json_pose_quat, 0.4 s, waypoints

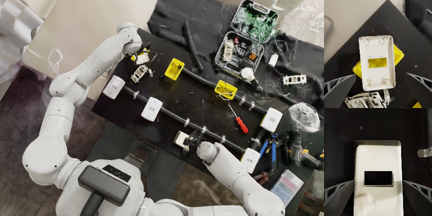R 258 -223 18, -1 35 -94, 100 0 -1, 72. L 560 233 109, 18 4 -98, 68 -72 10, 88. Camera 246 -66 1150, 10 5 -99, 46 -89 0
{"right": {"position": [0.258, -0.223, 0.018], "rotation": [0.127, -0.697, -0.695, -0.121], "gripper": 0.072}, "left": {"position": [0.560, 0.233, 0.109], "rotation": [0.014, 0.923, 0.372, 0.093], "gripper": 0.088}}

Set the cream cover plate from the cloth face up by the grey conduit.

{"right": {"position": [0.260, -0.222, 0.016], "rotation": [0.130, -0.699, -0.692, -0.124], "gripper": 0.032}, "left": {"position": [0.566, 0.234, 0.101], "rotation": [-0.015, 0.919, 0.385, 0.085], "gripper": 0.090}}
